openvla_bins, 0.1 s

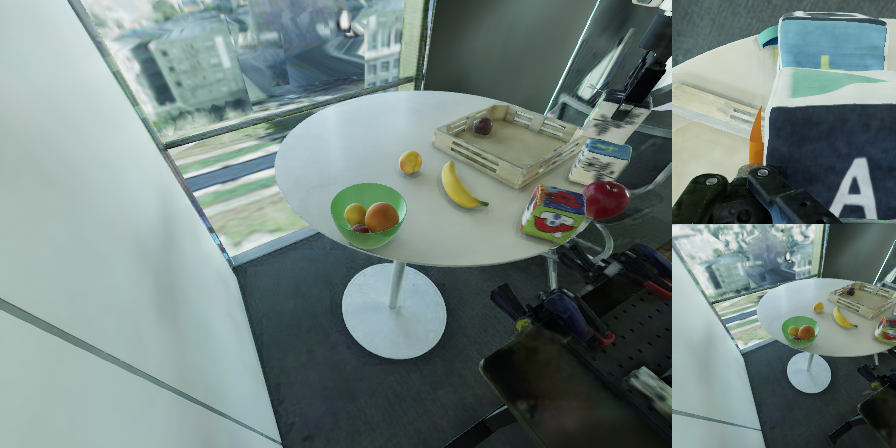R 602 -240 568, 6 69 72, -62 59 -52, 70. Camera 448, -8 -70 -71

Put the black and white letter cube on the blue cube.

128 128 128 128 129 128 84
